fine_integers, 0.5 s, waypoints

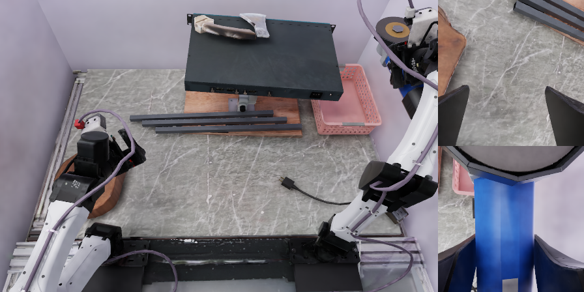R 339 -464 392, 72 -14 -68, 6 -96 27, 58. L 226 256 191, 80 -6 -60, 22 -90 39, 88. Camera -210 21 958, 52 -2 -85, -2 -100 2
33921,-46427,39211,26759,2435,11269,5779,22627,25645,19119,25397,5504,12553,8840

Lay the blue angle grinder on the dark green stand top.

35771,-47360,39289,26345,2473,11666,3525,22635,25644,19135,25391,5504,12559,8840
